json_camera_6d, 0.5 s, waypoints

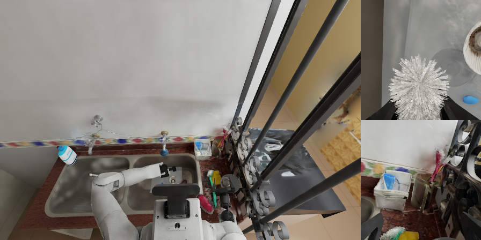R 268 387 1023, 2 -77 63, 97 -13 -19, 89. L -138 478 1433, 2 46 89, 21 86 -45, 43. Camera 1220, -2 -68 -73
{"right": {"position": [0.268, 0.387, 1.023], "rotation": [-0.227, -0.620, -0.751, 0.974, -0.128, -0.189], "gripper": 0.089}, "left": {"position": [-0.138, 0.478, 1.433], "rotation": [0.977, -0.200, 0.079, 0.214, 0.864, -0.455], "gripper": 0.043}}

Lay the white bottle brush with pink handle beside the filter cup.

{"right": {"position": [0.269, 0.387, 1.023], "rotation": [-0.230, -0.624, -0.747, 0.973, -0.130, -0.191], "gripper": 0.089}, "left": {"position": [-0.137, 0.503, 1.470], "rotation": [0.978, -0.187, 0.087, 0.206, 0.858, -0.470], "gripper": 0.000}}
